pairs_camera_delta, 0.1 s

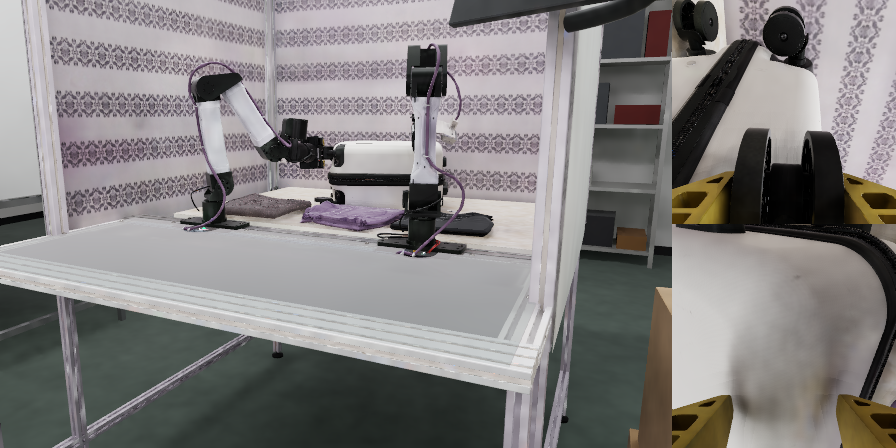R 259 -230 1677, 4 59 81, -6 81 -59, 50. L -46 -228 1768, 43 -11 90, -2 -99 -11, 44. Camera 312, 0 -98 -20

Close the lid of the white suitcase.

R: position x=+2 y=-2 z=+4 rotation rx=+0.4 ry=-0.6 rz=-0.3 grip=-1 | L: position x=+0 y=+1 z=-4 rotation rx=+0.0 ry=-0.7 rz=-0.2 grip=-44
